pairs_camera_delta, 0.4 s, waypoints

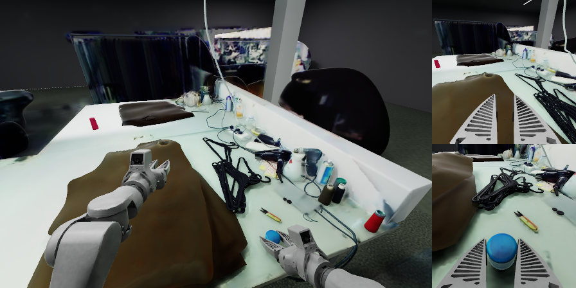R 202 345 645, -26 12 96, 95 -16 27, 62. L -209 74 670, -1 -21 98, 100 0 1, 34. Base. Camera 649, 0 -87 -50

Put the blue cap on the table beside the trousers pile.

R: position x=+0 y=+6 z=+5 rotation rx=-0.1 ry=-0.1 rz=+0.2 grip=-15 | L: position x=+0 y=+0 z=+0 rotation rx=-0.1 ry=+0.0 rz=+0.0 grip=+1 | base forward=+0 left=+0 turn_left=+0.0
